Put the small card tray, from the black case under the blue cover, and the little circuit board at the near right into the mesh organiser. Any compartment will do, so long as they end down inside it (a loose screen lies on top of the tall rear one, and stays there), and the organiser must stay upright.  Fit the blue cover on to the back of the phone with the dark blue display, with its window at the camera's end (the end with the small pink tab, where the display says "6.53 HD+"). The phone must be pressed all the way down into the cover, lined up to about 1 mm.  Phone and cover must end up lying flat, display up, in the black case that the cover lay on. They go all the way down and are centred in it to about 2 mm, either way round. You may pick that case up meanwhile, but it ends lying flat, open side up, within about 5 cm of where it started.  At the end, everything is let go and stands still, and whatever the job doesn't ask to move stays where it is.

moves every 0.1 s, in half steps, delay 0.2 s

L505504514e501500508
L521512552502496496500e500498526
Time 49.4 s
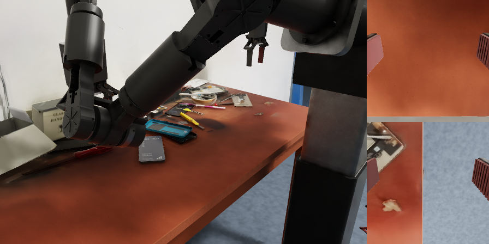C523 R578591616499600499567502575087e630558605 L445589435501600500565499576087e456561390

L544524600501494494500e503494552
L565534637499492492500e505490576
L587542661499490494500e511484591
L602546667498490496500e516478601
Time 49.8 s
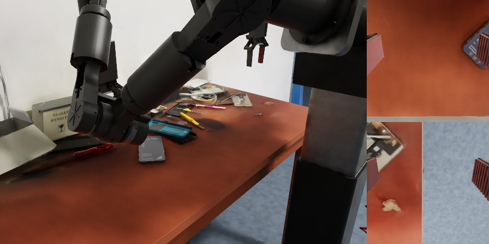C523 R578591616499600499567502575087e630558605 L451593450504600501561497579087e457561397

L612548662498488500500e522472604
L608546647498486504500e526468602
L596544626499486506500e529466592
L578540601499486508500e527468578
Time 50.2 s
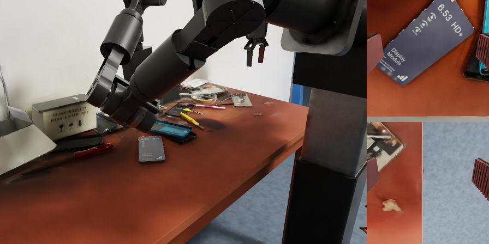C523 R578591616499600499567502575087e630558605 L473604484505600500552497585087e461556417

L555530573501488508500e523474556
L530518543501494506500e515484533
L510506517e505494514
L500498504
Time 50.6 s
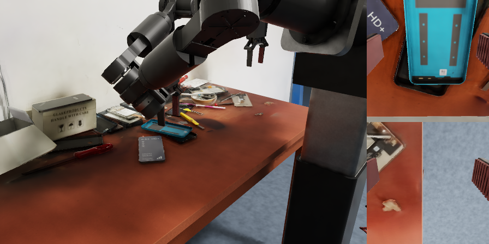C523 R578591616499600499567502575087e630558605 L488611502500600500544500590087e466550432

hold
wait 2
L493510507e498502496
L479534514e497504492
L477540512500502500500e497506490
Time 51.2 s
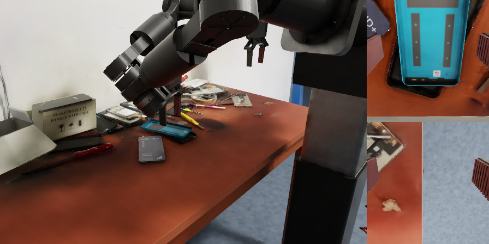C523 R578591616499600499567502575087e630558605 L488612504499600500544501590087e466550433

L486522503e499504492
L496506500
L498500500
hold
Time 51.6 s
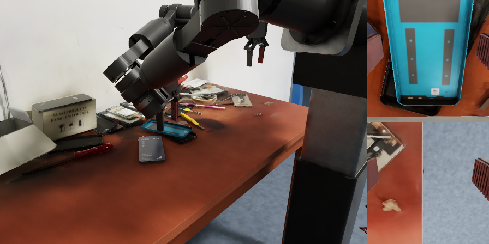C523 R578591616499600499567502575087e630558605 L486617506500600500545500589087e466550433

hold
L498504500
L496506500
L496508498
L496510498
L496506498
hold
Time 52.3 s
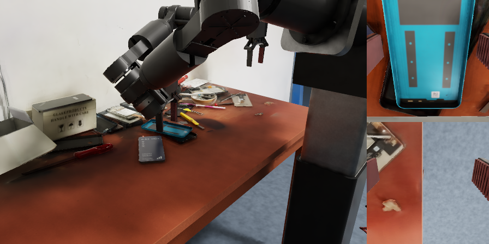C523 R578591616499600499567502575087e630558605 L485619506500600500545500589087e466550432

L498500500500498500488
L498500500500498500488
L500500500500500500491
hold
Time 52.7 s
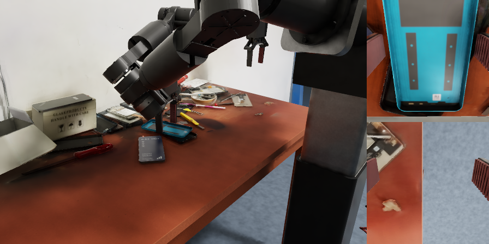C523 R578591616499600499567502575087e630558605 L485619506500600500545500589080e466551432

hold
hold
L500488500
L500476500
L500472500
